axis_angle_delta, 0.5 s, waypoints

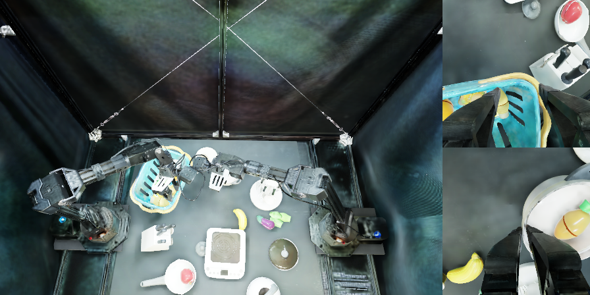R 187 -11 58, 0 0 -100, 94 -33 0, 3. L 90 171 185, -43 -20 -88, -87 34 35, 46. Camera -233 3 1240, 44 0 -90, 1 -100 1

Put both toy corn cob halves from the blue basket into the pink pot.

right position: -7.8 -0.7 6.3; rotation: 0.05 -0.12 0.99 10.9; gripper: 0.0
left position: 5.2 6.5 -4.7; rotation: 0.16 0.92 0.36 8.8; gripper: 4.5
